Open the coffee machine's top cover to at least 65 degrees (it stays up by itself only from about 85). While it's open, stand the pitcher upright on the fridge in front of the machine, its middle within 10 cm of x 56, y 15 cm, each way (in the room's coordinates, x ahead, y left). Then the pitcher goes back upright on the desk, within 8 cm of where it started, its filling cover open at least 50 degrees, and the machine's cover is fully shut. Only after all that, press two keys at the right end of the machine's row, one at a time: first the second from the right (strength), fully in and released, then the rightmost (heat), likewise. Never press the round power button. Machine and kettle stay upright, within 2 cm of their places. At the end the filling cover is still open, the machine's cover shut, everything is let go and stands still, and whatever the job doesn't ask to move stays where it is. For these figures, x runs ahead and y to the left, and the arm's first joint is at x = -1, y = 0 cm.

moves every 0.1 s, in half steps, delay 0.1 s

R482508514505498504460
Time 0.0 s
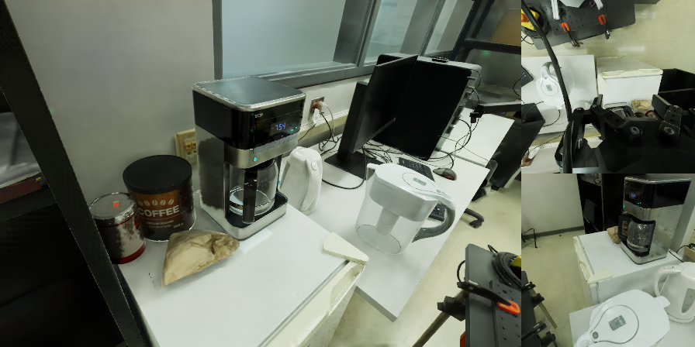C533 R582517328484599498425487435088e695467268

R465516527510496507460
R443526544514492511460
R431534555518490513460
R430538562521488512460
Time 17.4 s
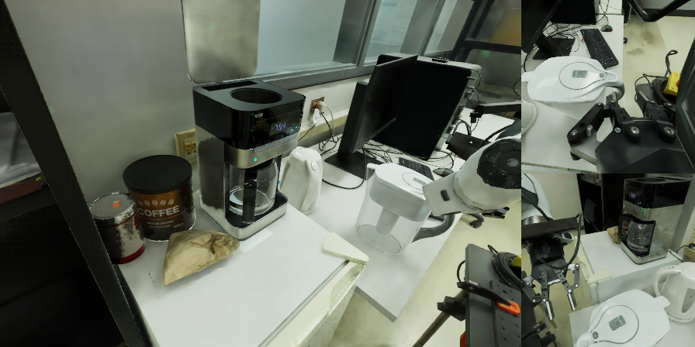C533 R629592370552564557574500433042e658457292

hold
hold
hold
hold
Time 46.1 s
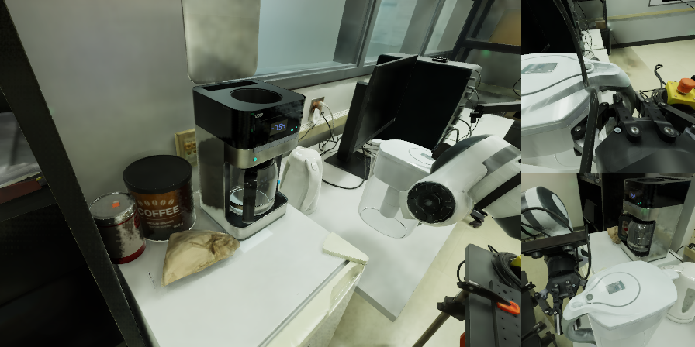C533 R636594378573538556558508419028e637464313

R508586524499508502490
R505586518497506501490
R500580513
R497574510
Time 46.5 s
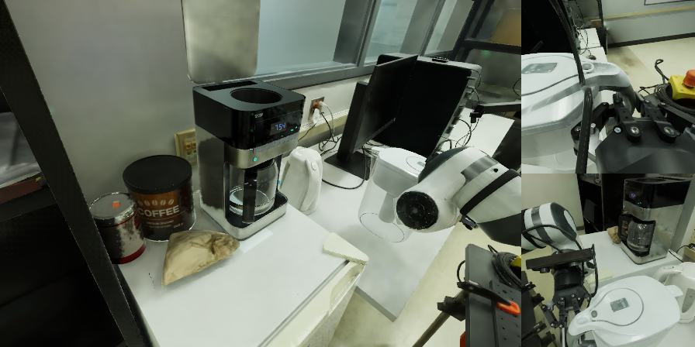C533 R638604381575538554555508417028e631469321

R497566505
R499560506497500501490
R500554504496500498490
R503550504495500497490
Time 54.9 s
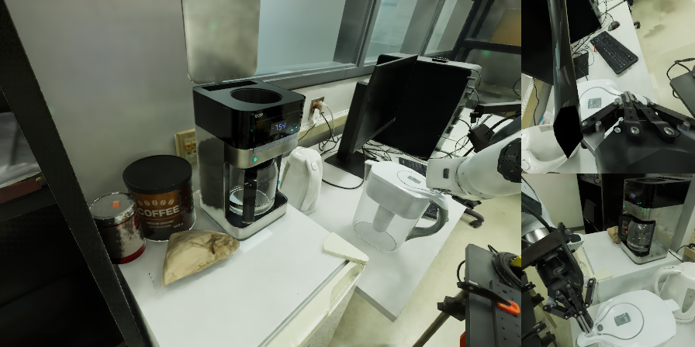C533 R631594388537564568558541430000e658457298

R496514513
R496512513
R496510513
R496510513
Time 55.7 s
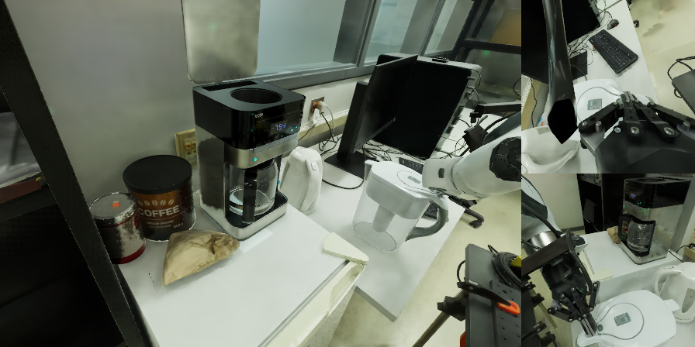C533 R630596390537565567557541429000e656457301

hold
hold
hold
hold
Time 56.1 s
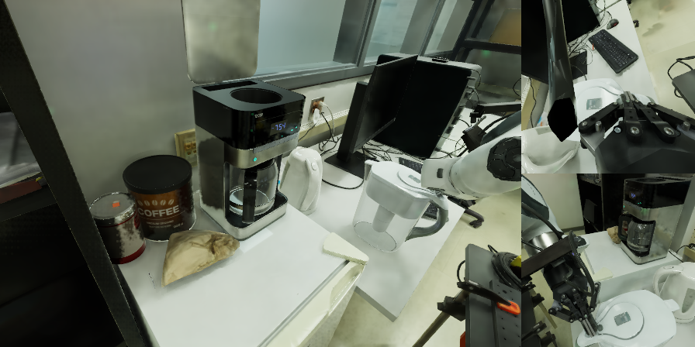C533 R630596390537565566557540429000e656458302

hold
hold
hold
hold
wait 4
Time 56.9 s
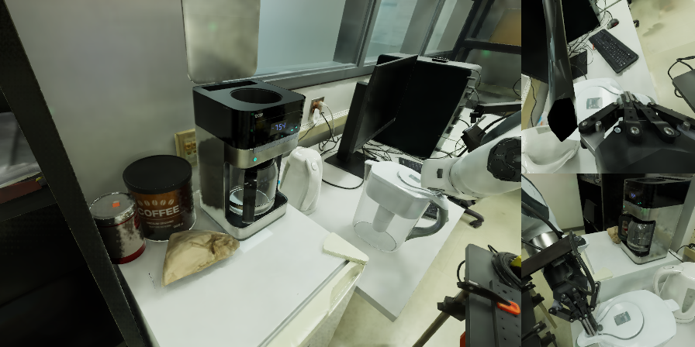C533 R630596390537565567557540429000e656458302

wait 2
R501506498
R501512498
R501518498
R501526498
R501526498
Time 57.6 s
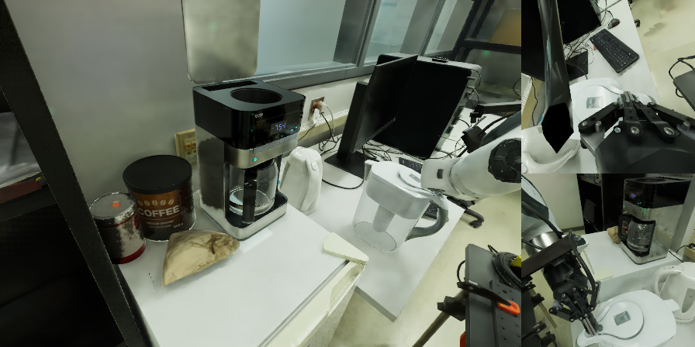C533 R630596390536565567557541429000e655458302

R497520501
R495516506
R494512508
R490508511
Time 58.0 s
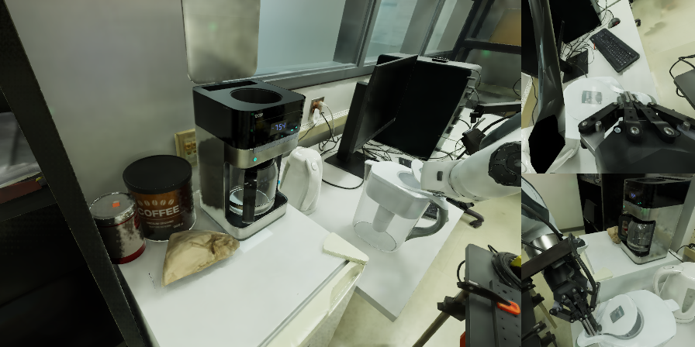C533 R630597390536564567558542430000e655458303

R489506514
R489504514
R489504514
R490506511
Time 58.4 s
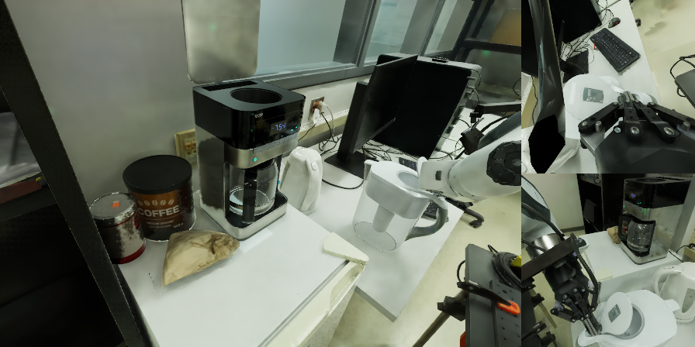C533 R629597390536564568558542430000e655458303

R493506510
R493506510
R493506510
R494506508
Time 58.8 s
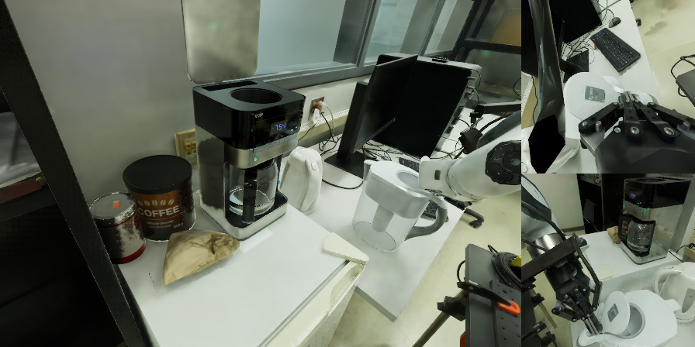C533 R628597391536564568558542430000e654458304

R497506505
R499504502
hold
hold
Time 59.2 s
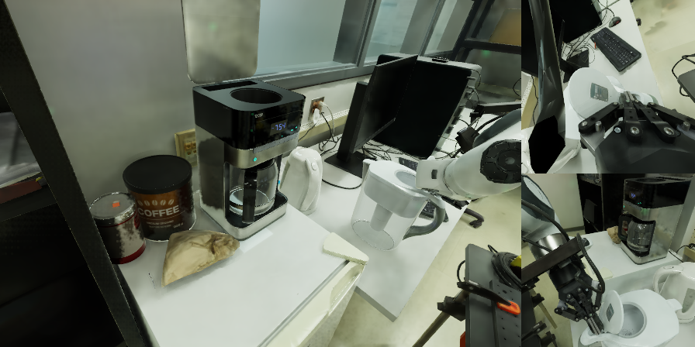C533 R628598392536565567557542429000e654458305

hold
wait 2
R504488495
R506474492
R505454485
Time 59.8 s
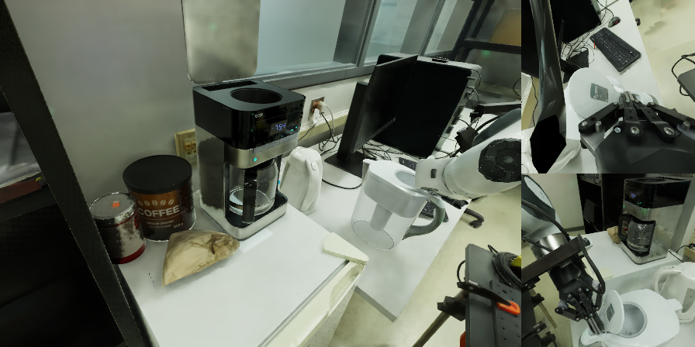C533 R628597392536565567557541429000e654458305

R502434477
R484426459
R471428441
R465436430
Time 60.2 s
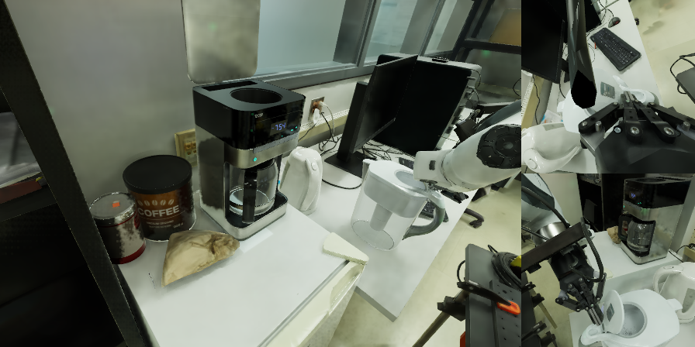C533 R624592390536566566556541428000e656457300

R450430429503496499500
R436422434501494503500
R424408459501490507500
R416394486502486514500
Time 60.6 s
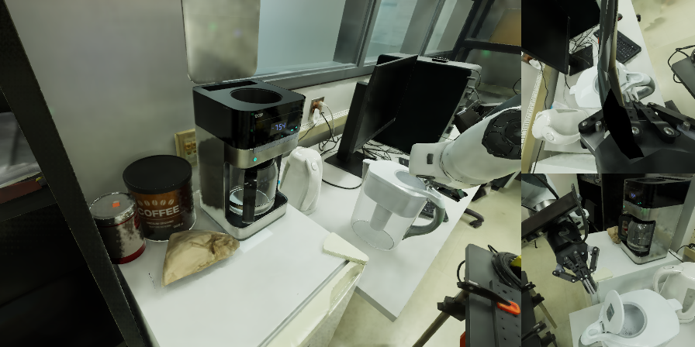C533 R612584381533567566557542429000e659457292

R412388508501484516500
R409390518500484518500
R404396520497482521500
R401400521496482522500
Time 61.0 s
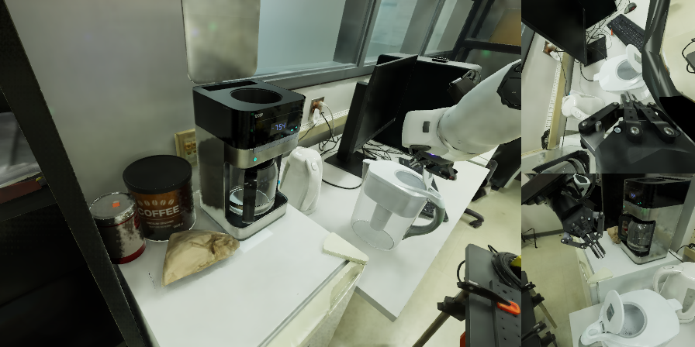C533 R595569382522569569558547434000e664457286

R400404523496482522500
R400404523496482522500
R398404522496480522500
R396406523494480522500
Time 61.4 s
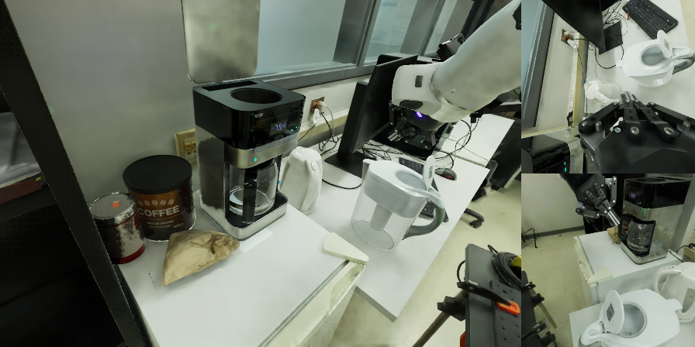C533 R578555385507571570558554439000e665457286

R395408525494480522500
R391412527495482520500
R390416529495482520500
R388418530495482520500
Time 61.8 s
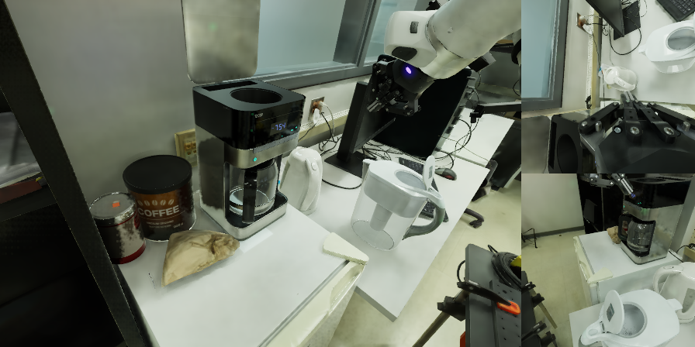C533 R559538388490572568556561444000e663457289

R385416531494480522500
R384414533494480522500
R383414535497480521500
R383412535497480521500
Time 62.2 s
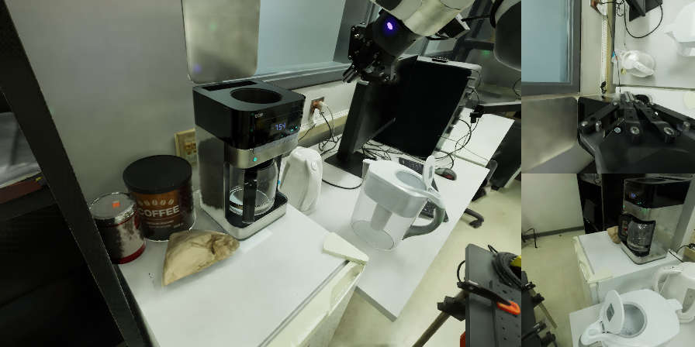C533 R544526391477572566554566447000e659457293

R381412534497480521500
R381412536497480521500
R381410536497480521500
R380410537498480521500
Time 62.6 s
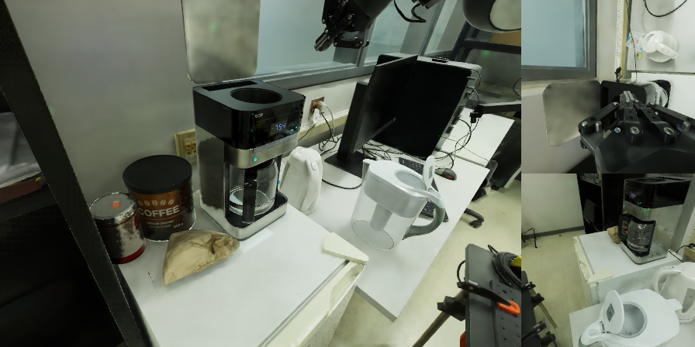C533 R526513394463570561551571451000e653458299

R382410538498480521500
R383412539499482520500
R403426535501484516500
R418438532500486513500
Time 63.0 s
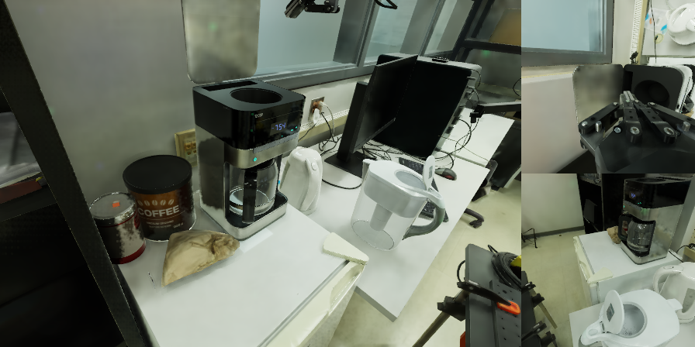C533 R508498398449565556546576454000e644460305

R447460523501490507500
R470476517502494505500
R488488512
R497492505
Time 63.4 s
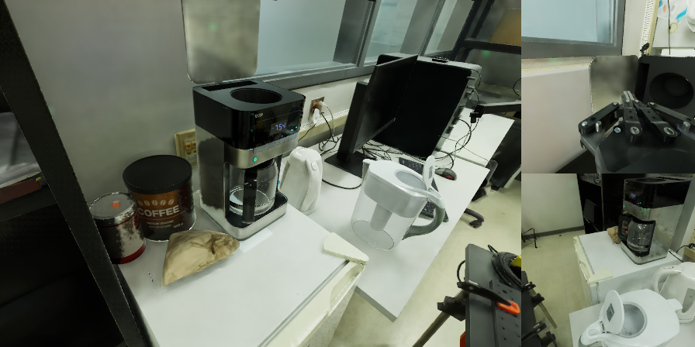C533 R501495400445564554545577455000e639462309

R502492505
R503492504
R505494504
R505496504
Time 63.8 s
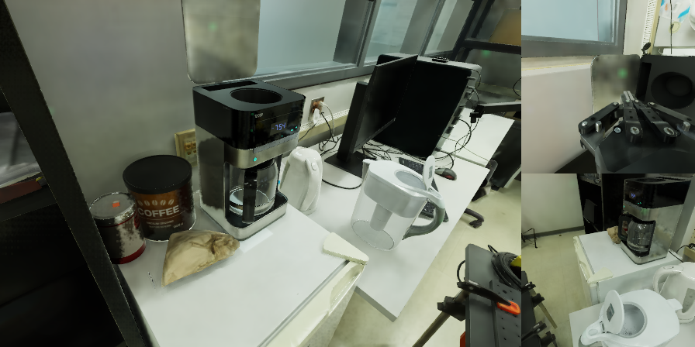C533 R500494400444563554545578456000e638462309

R506498505
R505500503
R504500500
hold
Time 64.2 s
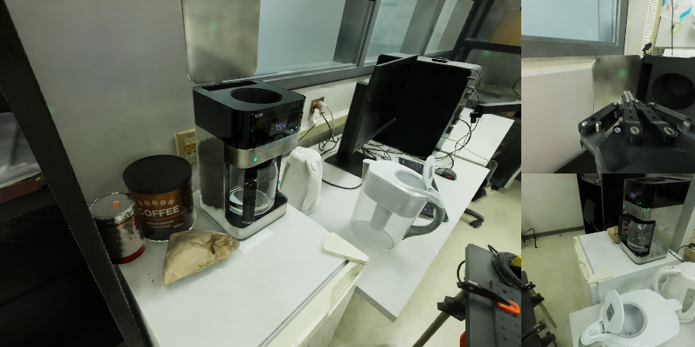C533 R501494401444563554545578456000e638462309

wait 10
R504502500
R504502500
R504502500
R488502516500502500540
R471502533500502500540
R453504551500502500540
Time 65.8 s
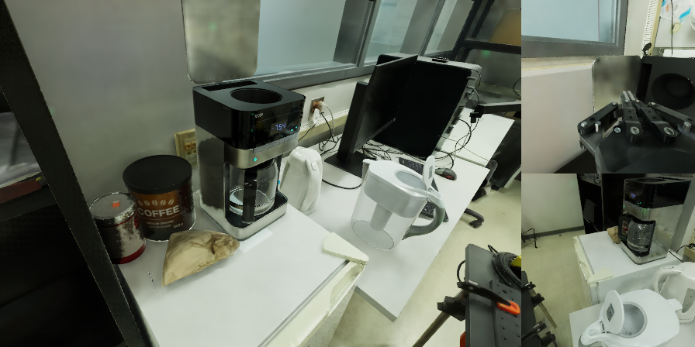C533 R501494401444563554545578456007e638463309

R435504566500502500540
R421506575501502498540
R416508582499504497540
R418512578499504497540
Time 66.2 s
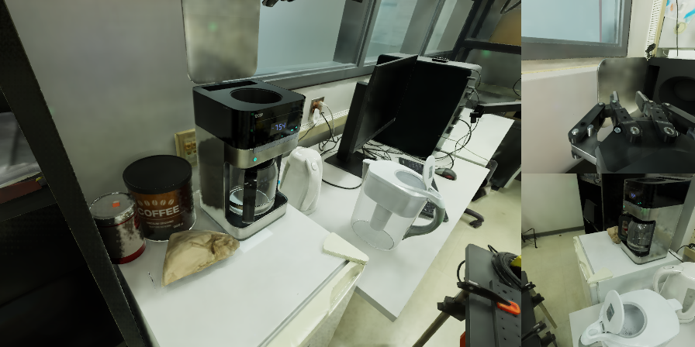C533 R496494407444562555544578456042e633466313

R421514575498502499540
R430522566498502499533
R438530559498502499524
R453540546498502499515
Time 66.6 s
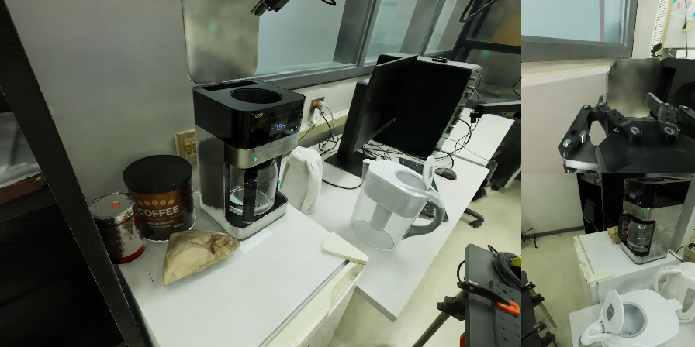C533 R488497415445563555544578456077e624472320

R465546536498502499507
R491538509
R511524486500504500500
R532522466
